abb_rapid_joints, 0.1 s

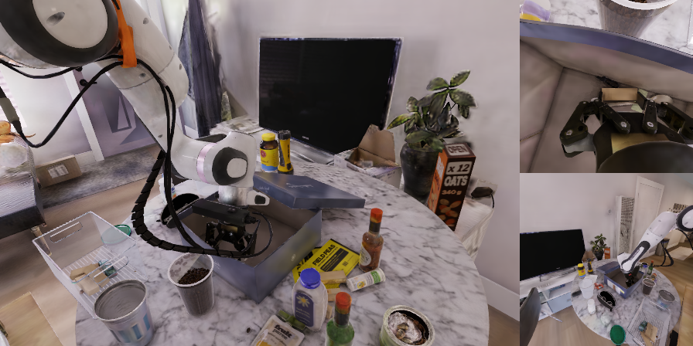R joints 7 45 -2 -106 -3 128 -6, 504 30 13, -41 -10 -91, -23 97 0, 75. Camera 160 -420 578, 66 59 -47, 64 -77 -7
MoveAbsJ [6.7,45.0,-2.0,-106.4,-2.6,128.4,-6.3], vmax, fine, tool0;
g_MoveTo 75.1;

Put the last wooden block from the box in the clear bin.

MoveAbsJ [6.7,45.0,-1.9,-106.0,-2.5,129.5,-6.3], vmax, fine, tool0;
g_MoveTo 35.2;
